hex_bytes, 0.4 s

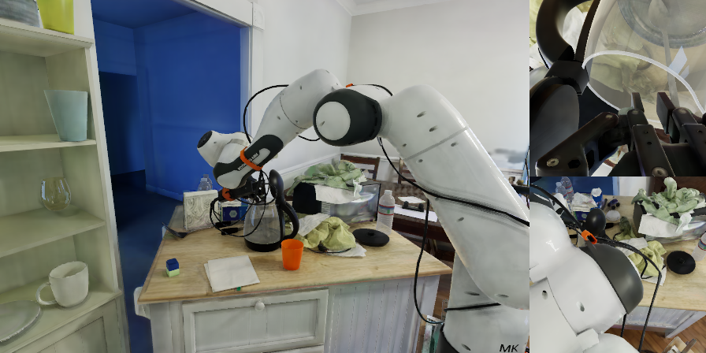R -13 323 1005, 51 71 49, -86 39 33, 20. Camera 512, 0 23 97, 100 -2 0

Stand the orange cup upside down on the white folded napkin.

81378D5D3738741682C56
